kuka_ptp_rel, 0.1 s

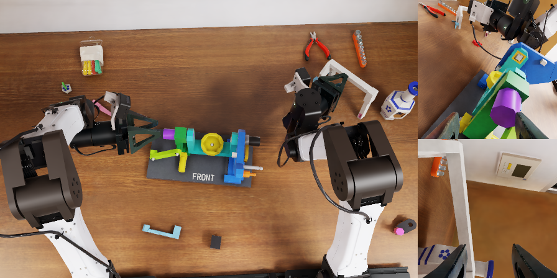R joints 8 124 52 66 57 -95, 480 -331 124, 64 -77 -6, 17 6 98, 37. L joints 9 122 76 -61 81 79, 369 147 127, 12 -98 -14, -85 -18 49, 45. Camera 33 35 906, 36 -2 -93, -4 -100 1

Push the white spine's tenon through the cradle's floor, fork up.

R: PTP_REL {A1 -0.37, A2 0.10, A3 -0.07, A4 0.04, A5 0.04, A6 -0.02}
R: GRIP(37.7)
